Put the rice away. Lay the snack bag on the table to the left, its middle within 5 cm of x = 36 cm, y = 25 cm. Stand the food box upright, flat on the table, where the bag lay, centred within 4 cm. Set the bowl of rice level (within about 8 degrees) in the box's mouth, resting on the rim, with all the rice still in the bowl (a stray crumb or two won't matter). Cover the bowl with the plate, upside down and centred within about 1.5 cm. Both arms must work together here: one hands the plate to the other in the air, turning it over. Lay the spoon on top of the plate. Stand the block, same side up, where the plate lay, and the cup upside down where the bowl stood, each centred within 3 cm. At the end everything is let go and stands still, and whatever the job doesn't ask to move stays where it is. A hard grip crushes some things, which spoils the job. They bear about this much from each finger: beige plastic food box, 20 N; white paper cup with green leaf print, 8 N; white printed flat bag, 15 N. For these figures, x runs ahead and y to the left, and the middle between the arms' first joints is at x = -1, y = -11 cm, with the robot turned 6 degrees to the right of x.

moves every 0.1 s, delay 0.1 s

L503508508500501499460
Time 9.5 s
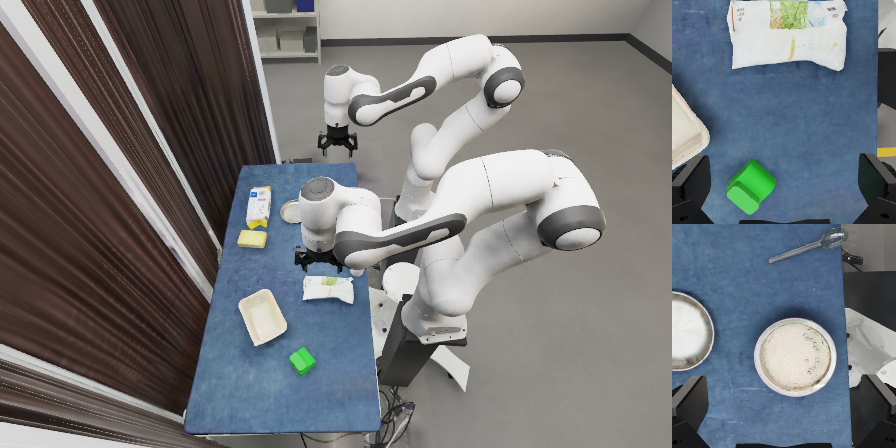C552 R501703490500600501600500494085e620618482 L491701365499600501600501496085e610617357

L506516516500502498460
L511530530499503497460
L514538537499504497460
L516544543499504496465
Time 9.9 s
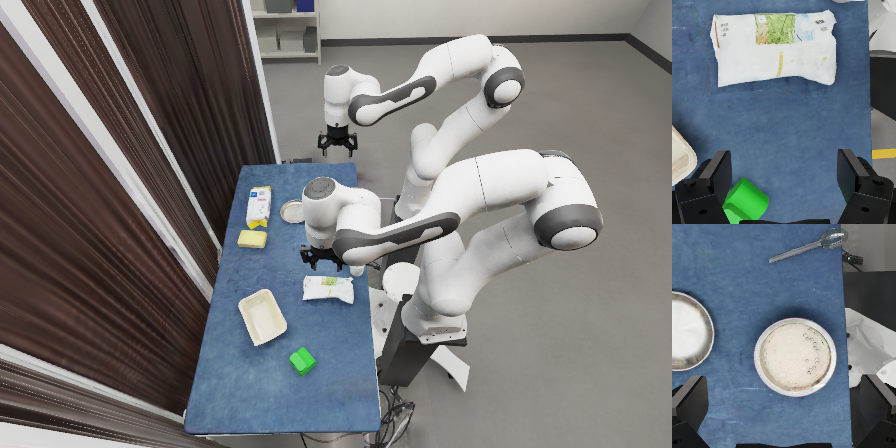C552 R501703490500600501600500494085e620618482 L495710373502600500600498492057e608616357

L516545544500504496474
L516545545499504496484
L516545545499504496493
L516543543500504496500
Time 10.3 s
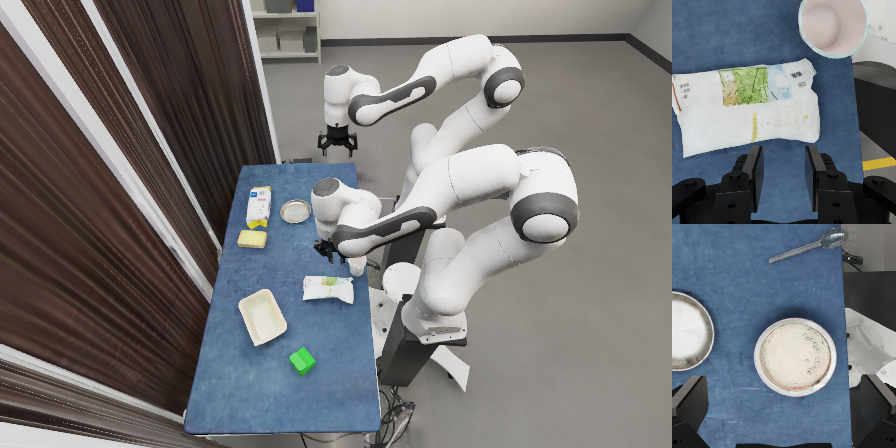C552 R501703490500600501600500494085e620618482 L503731394509600497598490484026e596612359

L514541541500504496500
L511533533500503497500
L509526528500502497500
L505516518
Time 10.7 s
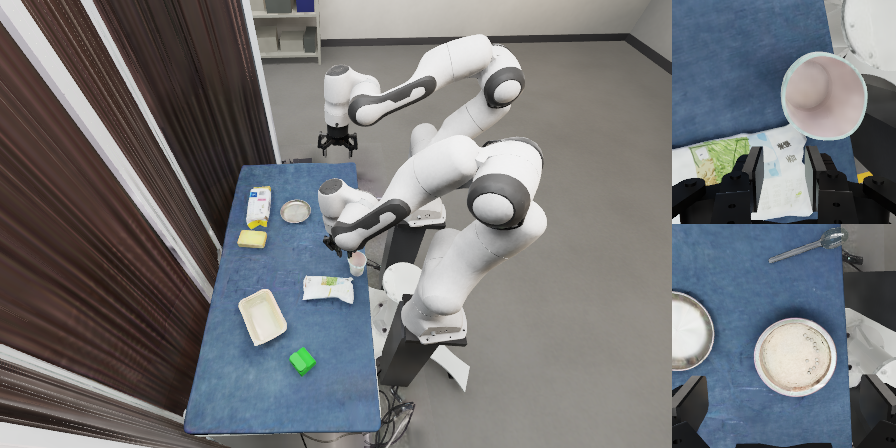C552 R501703490500600501600500494085e620618482 L509745408514599497597485479026e582610364

L504512512500501499500
L502505506
L501501502
hold
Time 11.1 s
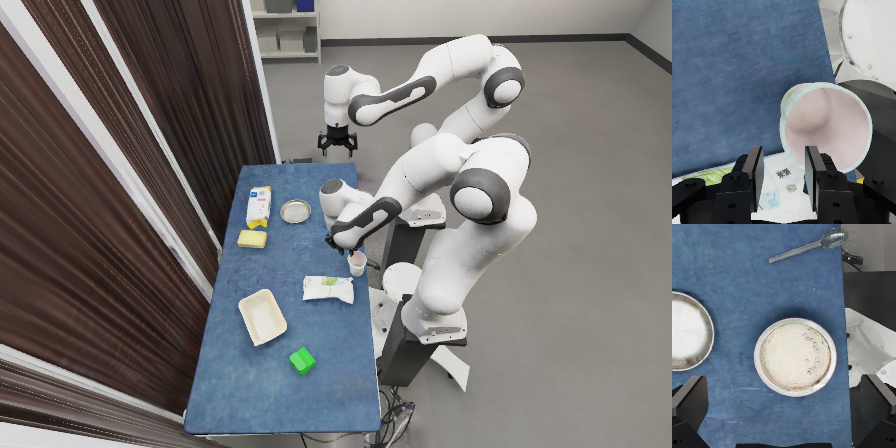C552 R501703490500600501600500494085e620618482 L510748411515599496596485478026e577609366

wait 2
L502510502
L505520505
L505528505
L504526503
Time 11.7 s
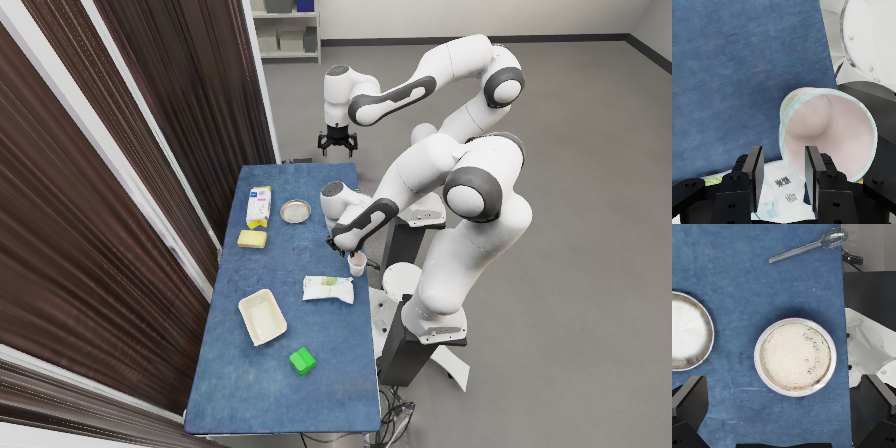C552 R501703490500600501600500494085e620618482 L512755412515599496596484478026e572610368

L502519500
L502516499
L501509500500500500481
L500504500500500500481
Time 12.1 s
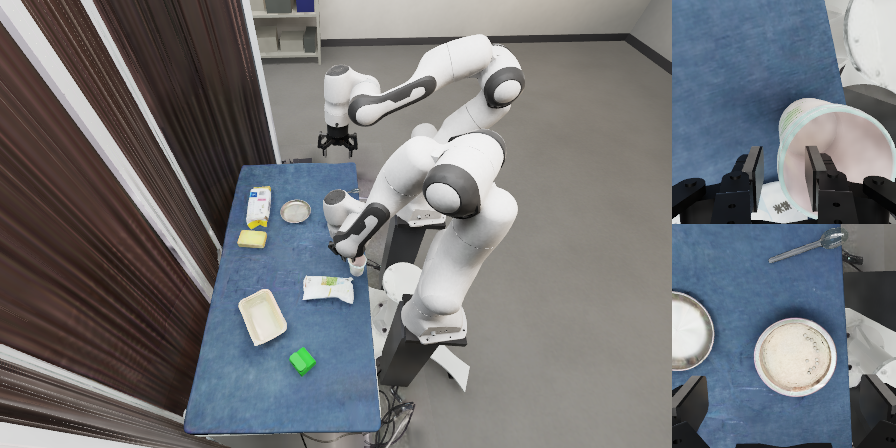C552 R501703490500600501600500494085e620618482 L512761412515599497596484478024e566610370

L499500500500500500485
L499500501500501500495
L500500500
hold
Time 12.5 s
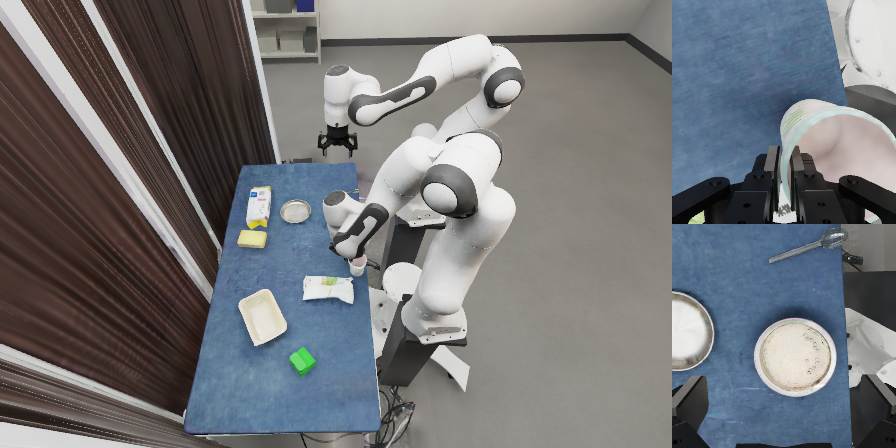C552 R501703490500600501600500494085e619617482 L512761412515599497596484478006e566610370

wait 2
R497503492495500500493 L500488500
R494507483489500501493 L500476500
R489513470481500501495 L499459500500498499500
R486517462476499501500 L500454500500496497500
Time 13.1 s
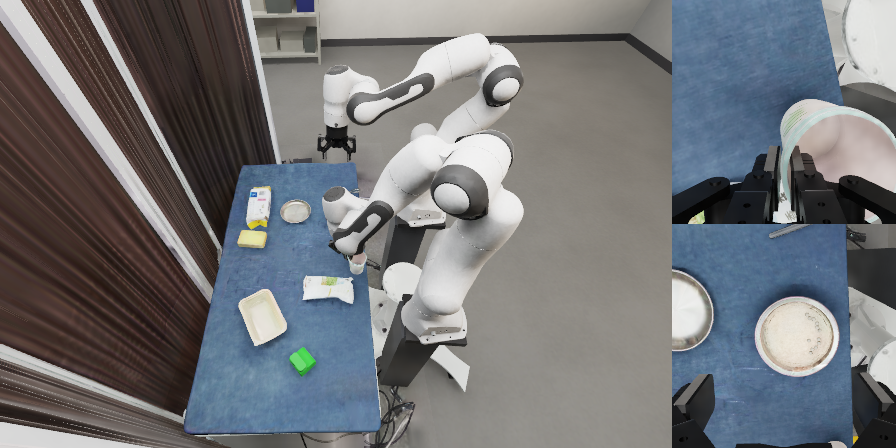C552 R500705483499599486600500493078e616616485 L512752412515599497596484478006e571610368

R483519455472499501500 L495467499501489491500
R482519454470500502500 L490482497501482487500
R482520453469500502500 L482495496502475481500
R482519454470500502500 L480496497503472479500
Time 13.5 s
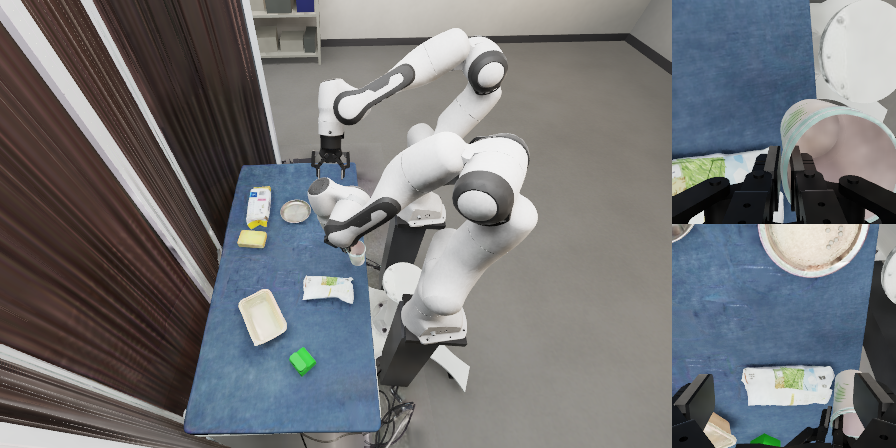C552 R493713464498584445600499494078e603613492 L508743410532595504594467504006e573610365

R481519453470500502500 L479494498505471478500
R480518453470500503500 L480494497507471479500
R481517457472500502500 L481494498510471480500
R482516461473500502500 L480494498511470482500
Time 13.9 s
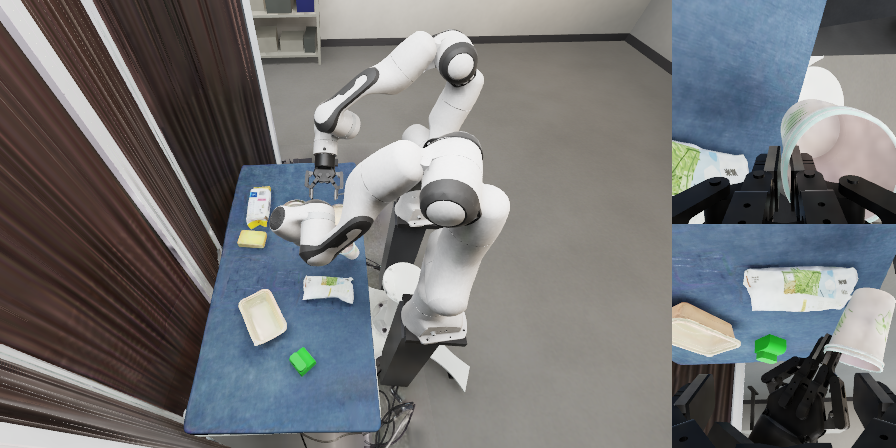C552 R487721444496553415600499495078e581610493 L500741408553579532570438537006e556612365

R485513468478500502500 L479494498514470483500
R488512474483500502500 L479493499516471485500
R492506483489500501500 L478494498518471487500
R493502488492500501500 L478494497519470489500
